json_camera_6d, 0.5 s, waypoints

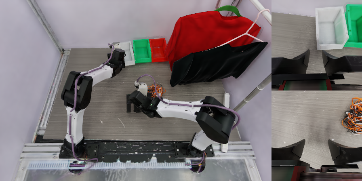R 2 91 873, -28 -15 95, 96 -7 27, 89. L -126 -184 998, -14 -47 87, 99 -13 9, 46. Camera 854, -1 -49 -87
{"right": {"position": [0.002, 0.091, 0.873], "rotation": [-0.025, -0.987, -0.159, 0.960, -0.068, 0.271], "gripper": 0.089}, "left": {"position": [-0.126, -0.184, 0.998], "rotation": [-0.073, -0.872, -0.483, 0.988, -0.130, 0.087], "gripper": 0.046}}

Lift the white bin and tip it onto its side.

{"right": {"position": [0.002, 0.091, 0.873], "rotation": [-0.025, -0.987, -0.160, 0.960, -0.068, 0.271], "gripper": 0.089}, "left": {"position": [-0.121, -0.193, 0.995], "rotation": [-0.090, -0.866, -0.492, 0.983, -0.157, 0.097], "gripper": 0.046}}
